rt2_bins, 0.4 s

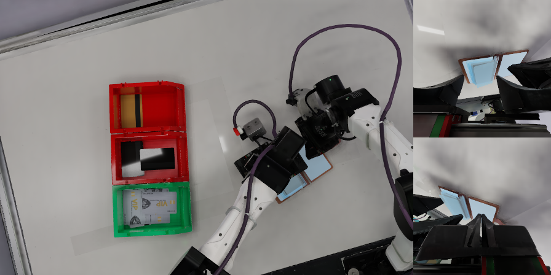R 306 -206 16, -13 40 -91, 28 -86 -42, 0. L 273 -115 28, 7 -21 -97, 28 -93 22, 86. Camera 294 66 1162, 10 -3 -99, -27 -96 0

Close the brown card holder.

0 128 128 128 128 128 128 255 128 128 128 128 129 128 0
